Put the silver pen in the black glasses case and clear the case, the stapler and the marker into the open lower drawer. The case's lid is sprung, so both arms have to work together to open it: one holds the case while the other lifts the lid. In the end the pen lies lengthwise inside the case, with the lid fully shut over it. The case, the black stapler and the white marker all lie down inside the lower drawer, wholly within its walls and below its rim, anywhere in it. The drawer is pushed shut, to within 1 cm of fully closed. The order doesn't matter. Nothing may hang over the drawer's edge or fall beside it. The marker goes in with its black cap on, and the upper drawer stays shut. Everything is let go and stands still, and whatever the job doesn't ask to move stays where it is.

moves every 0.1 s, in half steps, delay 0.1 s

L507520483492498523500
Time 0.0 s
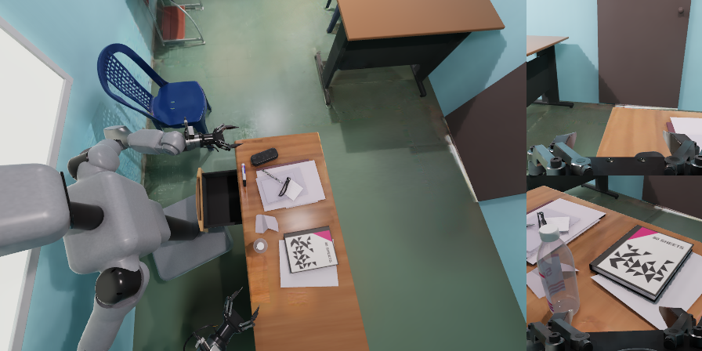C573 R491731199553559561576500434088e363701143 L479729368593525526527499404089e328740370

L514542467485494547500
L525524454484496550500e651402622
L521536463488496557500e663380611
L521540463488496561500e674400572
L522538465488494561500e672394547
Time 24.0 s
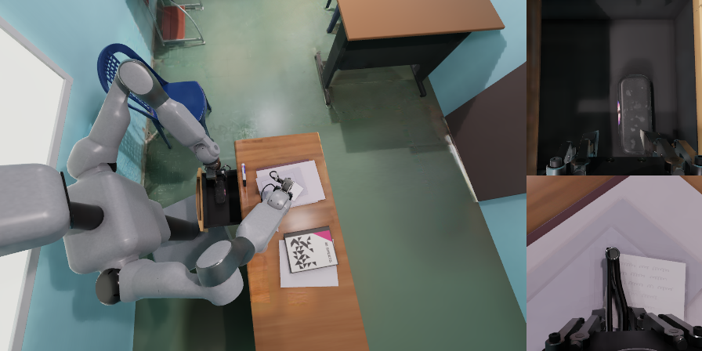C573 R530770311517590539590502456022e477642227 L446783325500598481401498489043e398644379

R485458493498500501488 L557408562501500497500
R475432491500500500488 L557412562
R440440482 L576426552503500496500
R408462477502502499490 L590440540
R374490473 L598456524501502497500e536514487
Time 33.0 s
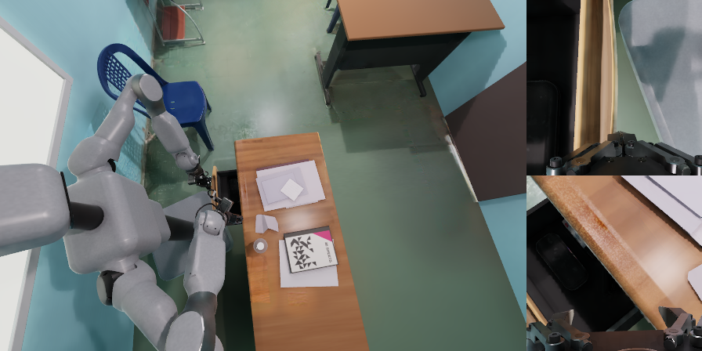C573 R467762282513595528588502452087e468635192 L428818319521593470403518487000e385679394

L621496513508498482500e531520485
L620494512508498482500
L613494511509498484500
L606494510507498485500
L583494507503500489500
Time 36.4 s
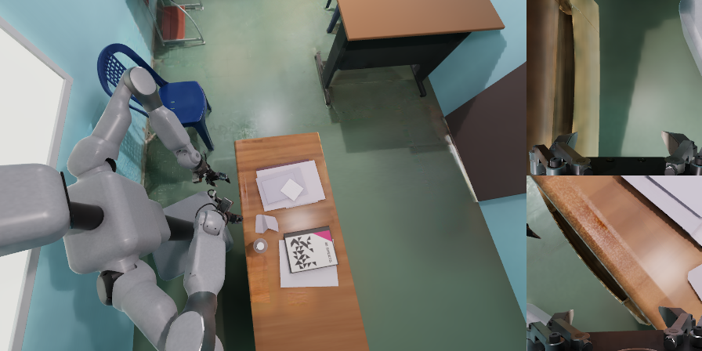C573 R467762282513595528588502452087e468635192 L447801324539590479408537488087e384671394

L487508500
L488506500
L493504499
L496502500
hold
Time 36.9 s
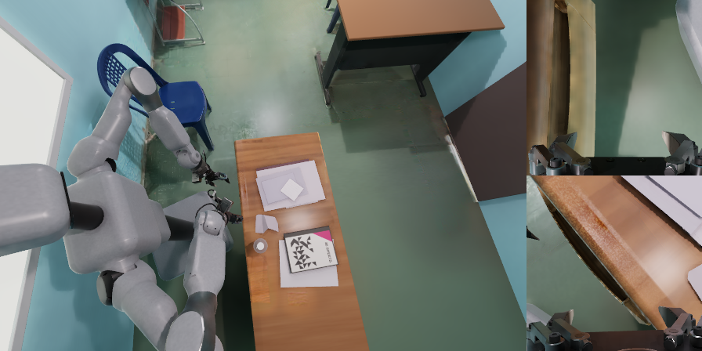C573 R467762282513595528588502452087e468635192 L446802324537590479407536488087e384671394

hold
hold
hold
hold
hold
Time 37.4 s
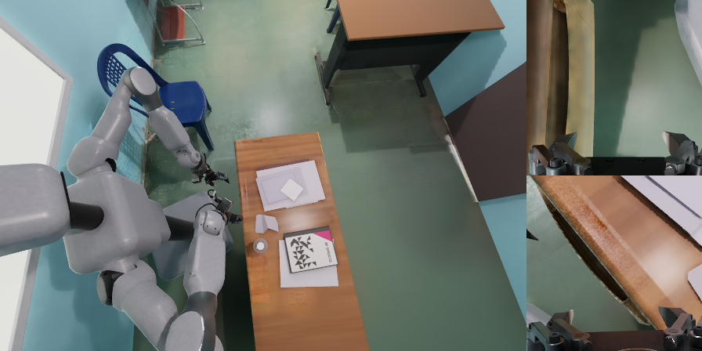C573 R467762282513595528588502452087e468635192 L445802324537590479407535488087e384671394

hold
hold
hold
hold
hold
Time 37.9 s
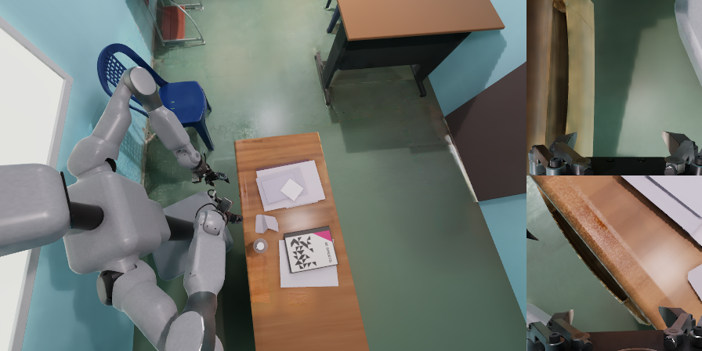C573 R467762282513595528588502452087e468635192 L445802324537590479407535488087e384671394

hold
hold
hold
hold
hold
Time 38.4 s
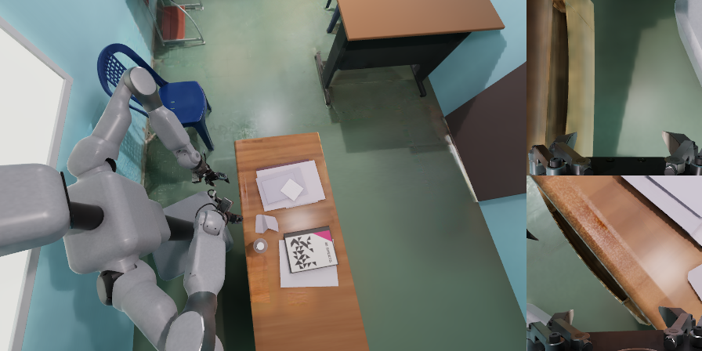C573 R467762282513595528588502452087e468635192 L445802324537590479407535488087e384671394

done
